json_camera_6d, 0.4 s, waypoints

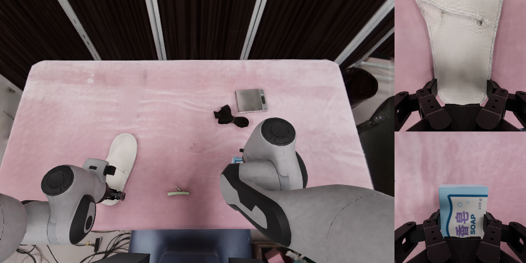R 171 121 774, 1 37 93, -16 92 -37, 54. L -310 224 811, -1 36 93, 99 15 -5, 69. Camera 854, 0 -36 -93
{"right": {"position": [0.171, 0.121, 0.774], "rotation": [0.987, 0.145, -0.073, -0.161, 0.917, -0.366], "gripper": 0.054}, "left": {"position": [-0.310, 0.224, 0.811], "rotation": [0.164, -0.921, 0.353, 0.987, 0.155, -0.053], "gripper": 0.069}}

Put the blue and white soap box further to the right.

{"right": {"position": [0.205, 0.169, 0.806], "rotation": [1.000, 0.015, -0.007, -0.016, 0.933, -0.359], "gripper": 0.014}, "left": {"position": [-0.310, 0.224, 0.811], "rotation": [0.163, -0.921, 0.353, 0.987, 0.154, -0.052], "gripper": 0.030}}
